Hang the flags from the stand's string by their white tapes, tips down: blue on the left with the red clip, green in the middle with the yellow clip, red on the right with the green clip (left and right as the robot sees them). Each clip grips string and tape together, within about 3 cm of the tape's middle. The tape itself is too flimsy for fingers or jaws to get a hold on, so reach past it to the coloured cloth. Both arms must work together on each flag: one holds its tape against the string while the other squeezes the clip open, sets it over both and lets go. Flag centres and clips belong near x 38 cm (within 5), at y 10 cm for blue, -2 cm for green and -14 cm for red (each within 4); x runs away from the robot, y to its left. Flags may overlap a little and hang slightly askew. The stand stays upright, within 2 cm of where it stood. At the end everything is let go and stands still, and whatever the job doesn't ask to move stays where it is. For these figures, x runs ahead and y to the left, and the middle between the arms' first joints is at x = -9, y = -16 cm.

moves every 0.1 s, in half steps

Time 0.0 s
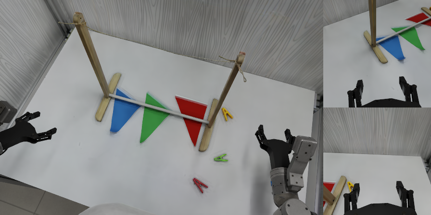C567 R588679313516531594599501483072e556664173 L416678318553558561575502434072e404649202

R492506494497502513468 L509508502499506502460
R484512486495506526468 L518516505497512505460
R488510487494506522478 L516516504499510504460e464470504
R488512487494506522494 L516514504499510504460e459464503
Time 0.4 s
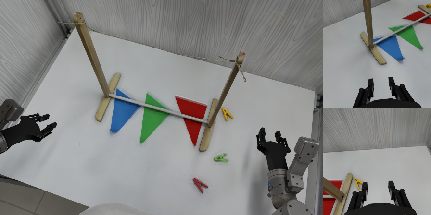C567 R585681311514537592597515480041e552664173 L419680319555560558571503429023e400647203

R486512485494508529500e490498494 L516524500495512505470
R488510487496506524500e500496492 L517518501497510503485
R487512485495504520500 L516516504497510505500e471478514
R484516482493508527500 L518518505497514505500e464472519
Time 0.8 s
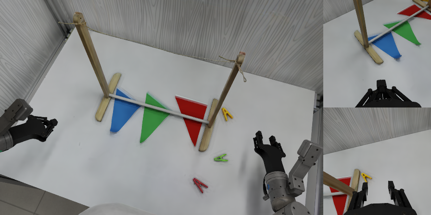C567 R582683308510543590592531475041e550664173 L422683320558563553565504424000e395643205

R490510486494508522500 L515518500497512505500
R488510487494508522500e497498497 L515518502497510505500
R486514485491510527500e497498497 L519520503497514505500
R486514487493506519500 L516514504499512502500e473480522
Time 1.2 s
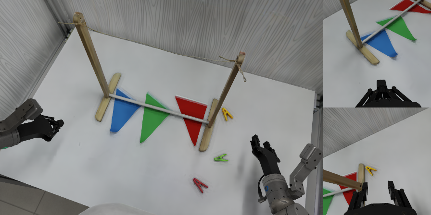C567 R579686306507549587583545468041e546664173 L426686320560565547558505419000e390640209

R486510487493506521500 L516514504499512502500e473476522
R485514483491510527500 L517520501497514505500
R490508488493510521500e498498499 L515516502497510505500
R491508490493510521500e505498495 L516516504497510505500
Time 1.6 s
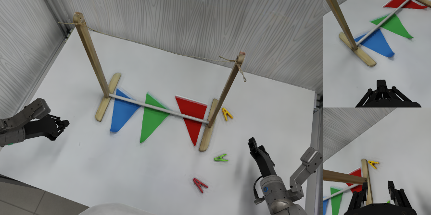C567 R576688303504554584572557460041e541664174 L429689321562567541551505414000e386637214

R485516483490510524500 L520518505499514502500
R486512487493508521500 L516514504499512502500e481484528
R489508489493510521500e485500506 L516516504499512502500e479480529
R486512485488514524500e484500509 L518520503497514505500
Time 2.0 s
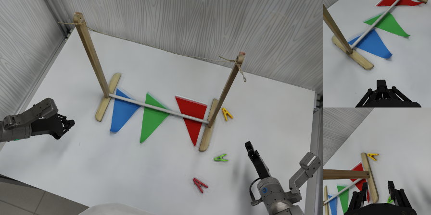C567 R573691300500560580559565452041e538664176 L433692322564569534543505410000e383634220

R489510489491510519500 L515516502497510503500
R485508490493510521500 L516514506499512502500
R487512485490514524500e478498510 L518518505499514502500
R489508489493510519500e498500501 L514514504499512502500
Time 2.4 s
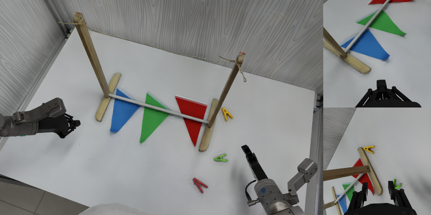C567 R570693297497565576544569443041e533664178 L436695322565571528535505406000e381633226

R489510489490510517500 L516514504499512502500e486484533
R483514484488514522500 L518518505499514502500e487482541
R487508491491512519500e507500496 L514514504499512502500
R489510489490512517500e512502492 L514514506499510502500
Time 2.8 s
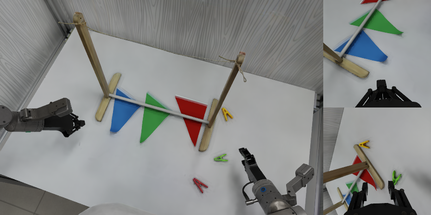C567 R567696295493569572529570435041e532664179 L439698323566572522527504404000e379631232

R483516484487514520500 L521516509498512501500
R484512488490512517500 L517512508498510501500
R485510490491512519500e513502494 L514512506499512502500
R482512486488516522500e519502493 L519516507501514502500
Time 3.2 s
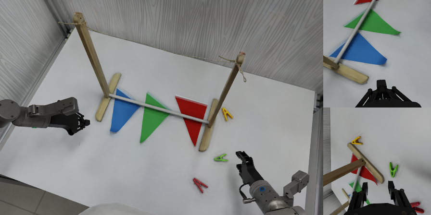C567 R564698292490574567512568427041e532664179 L443701325567573516519504402000e378630239

R486514485488512516500 L516514506500512500500
R484512486488512516500 L514514506498510501500e498490538
R483514484485516521500e512502497 L517516510498512501500e500490544
R487508491490514515500e530504488 L513512511501510502500
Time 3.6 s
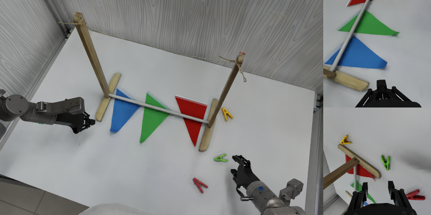C567 R561701289487578561495561421041e533664179 L446704326568573510511503401000e379629247

R486512487489512513500 L515512510498510501500
R479514483485516521500 L517516510498512501500
R484512488488514518500e519502495 L513512511500510500500
R487510491489514513500e532504489 L515512510500510500500
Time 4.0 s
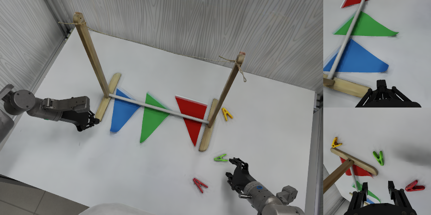C567 R558703287483581556479553418041e535664178 L449707327568573504503502400000e381632252

R484516482483516515500 L518516512500512500500e514510534
R482512486487512514500 L517512510500508500500e510502528
R483510490487514514500e551504488 L513510511500508500500
R482514486484520517500e591504477 L516514514500510500500
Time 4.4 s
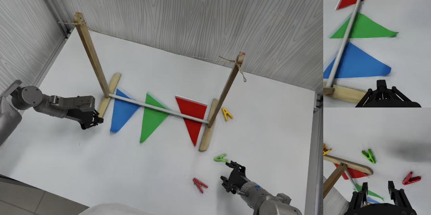C567 R554706284480584550464541416041e540665177 L452710329568574499496502400000e383634257

R490514486486512510500 L516512512499508498500
R486512487487512512500 L518510514499508498500
R481512485484518517500e563498495 L516514514498510501500e519504536
R488512487486514510500e559498494 L516512512500508500500e512496534
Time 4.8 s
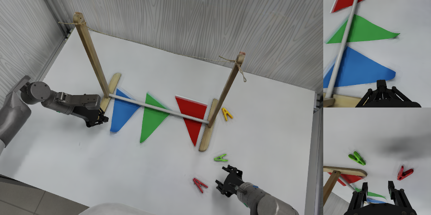C567 R551708281477587543450528418041e552665175 L455713331568573494490501401000e388637262

R489512489486514508500 L512512513500508500500
R482514486483518513500 L516514514499510498500
R484512488487514512500 L516512512499508498500
R489510489490512509500 L514510513500506500500e514496527
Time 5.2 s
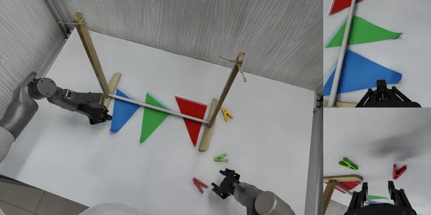C567 R549710279474589538440516422041e559665176 L458715333568573490484501401000e391639267

R486510487488512510500e530496502 L511510511500506500500e512492530
R484512486488512508500e536496502 L510510514500506500500
R494508493492508502500 L508508508
R490506493495504504500 L508508506500504500500
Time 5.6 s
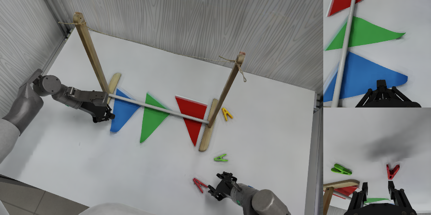C567 R546712276473590534433507426041e563664176 L460717335568572488481501402000e394639271

R492508492e528492496 L506508507500506500500e510492522
R489508491497504503500e536490494 L508506508e509488524
R495510489 L505506509500504500500
R492506492498502501500 L504504507
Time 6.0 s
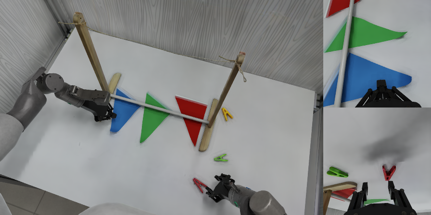C567 R545713275472590533432505427041e566663175 L461718336568572486478501402000e396638274

R491506490 L505506505498504501500
R492504494499502502500e516496500 L503504503
R492504494e519496501 L505504505e502486516
R498506494498500499500 L505504503500502500500e500482516
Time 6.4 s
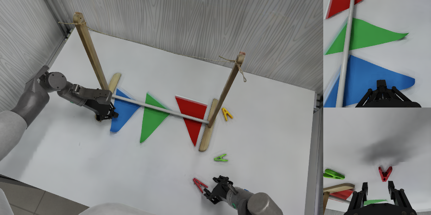C567 R543714274471590532431504428041e568662174 L463719337568572484476500403000e397638277

R495504495496502501500 L499506504
R495504495 L502504506500502500500
R495504495 L505504505500504500500
R492506494498502501500 L505504503
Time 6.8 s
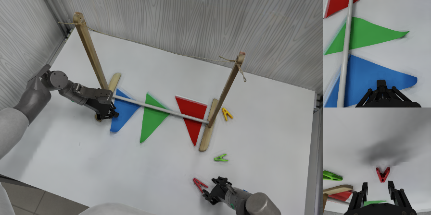C567 R542715273471591531430502429041e568662174 L463720338567572482475500403000e399637279

R492506492 L505504505e504490513
R492506494499502502500 L503504503500502500500e504488515
R494506493 L501504504
R494506493498502501500 L504504505500504500500
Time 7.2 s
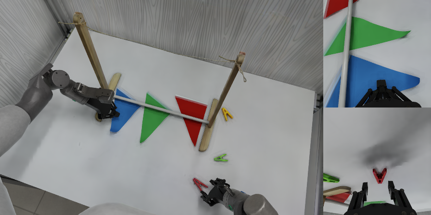C567 R541716272471591531429501430041e567662173 L464721339567572481473500404000e400636281

R496504495 L505502503
hold
hold
hold
L500504500
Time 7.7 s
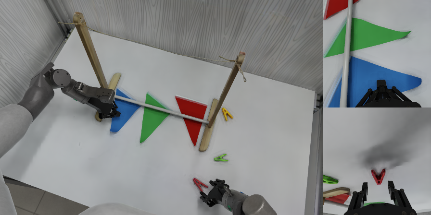C567 R540716271471591530429501430041e566662173 L464721339567572481472500404000e401637282

L504506499
L506508498
L506508498
L504508501
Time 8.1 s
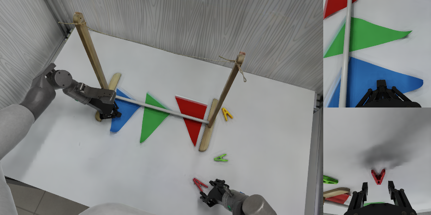C567 R540716271471591530429501430041e566662173 L465722339567572480472500404000e402637282

L506508500e500490508
L506508500e499488511
L502508499
L502508501
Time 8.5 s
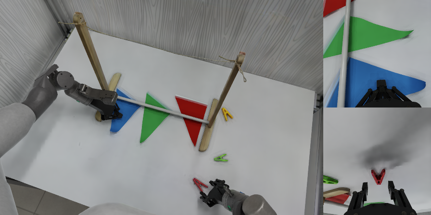C567 R540716271471591530429501430041e566662173 L466724339566572480472500404000e402636283

L506506500
L506506500
L504508499
L500500500
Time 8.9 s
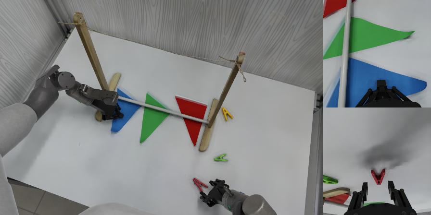C567 R540716271471591530429501430041e566662173 L467724339567572481472500404000e403636284

L500500500
hold
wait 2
R500506500
R498512501
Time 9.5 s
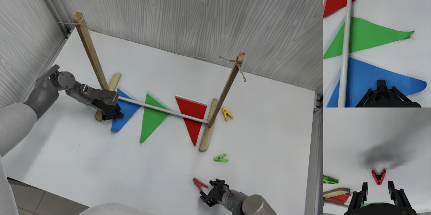C567 R540717272471591531429501430041e566662173 L467724339567572481472500404000e403636284

R498516501
R496516499499498502500
R498516499
R501514502
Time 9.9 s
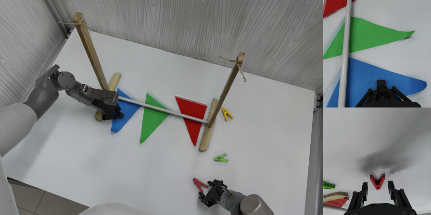C567 R539720271470591530429500429041e565663173 L467724339567572481472500404000e403636284

R501514502
R500510500
R500512500
R500514500
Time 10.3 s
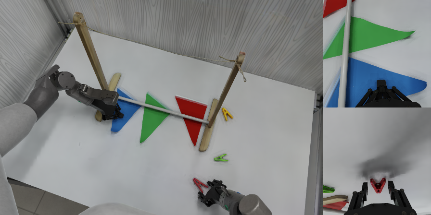C567 R539722272470591530429500429041e564663173 L467724339567572481472500404000e403636284

R500512500
R500510500
R500510500
R500512500
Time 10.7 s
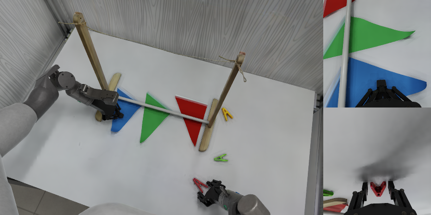C567 R539724272470590530429500429040e563663173 L467724339567572481472500404000e403636284

R502512499
R500500500
R500500500500500500500
R500500500
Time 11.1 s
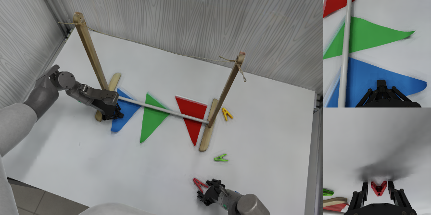C567 R539724272470590531429500429040e563663173 L467724339567572481472500404000e403636284

hold
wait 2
R501498498 L500502500
R503498495498502501500 L500506500
R503498495498502499490 L497506488
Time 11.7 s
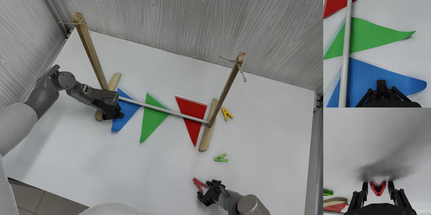C567 R539724272470590530429500430038e563663173 L467724339567572481472501404000e403636284

R502500499498502499490 L493504475
R498500501500500500493 L491504476
R501500502500500500491e489502499 L489506474
R500502500500500500492 L489504470
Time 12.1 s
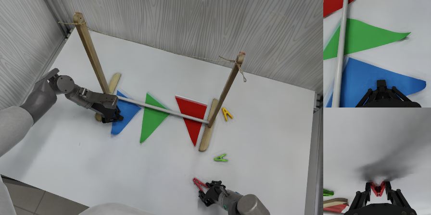C567 R539724272471591530429500430027e562663173 L466724335567572481472501404000e400635281

R500502500500500500494 L488504466e474480491
R500502500500500500486 L488506464e477480492
R500502500500500500487 L486506464
R500502500500500500491 L486506464
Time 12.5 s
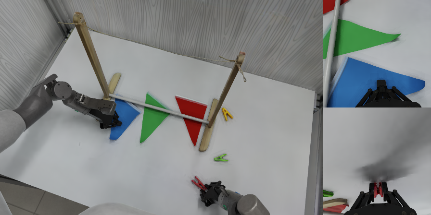C567 R539724272470591530429500430015e562663173 L465724330567572482472501404000e395632279

L486506464
L487504462
L488504464
R500500500500500500507 L488506464
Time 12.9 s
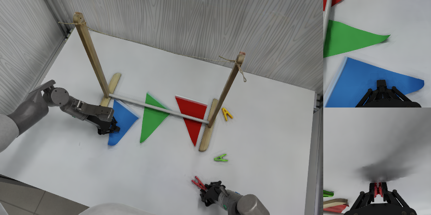C567 R539724272471591530428500430014e561663173 L464724324567572482472501404000e391630276

L488506464
L488504464
L488504464
L488504464
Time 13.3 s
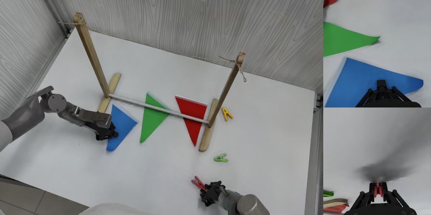C567 R539724272471591530428500430014e561663173 L463724319567572482472501404000e388627274

L488504464
L488504464
L488504464
L488504464
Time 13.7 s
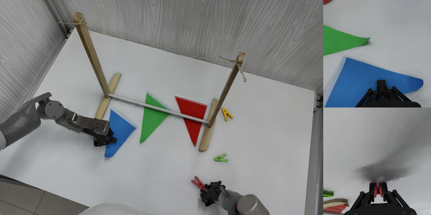C567 R539724272471591530428500430014e561663173 L461724313567572482472501404000e385625271

L488504464
L488504464
L486504464
L486504464
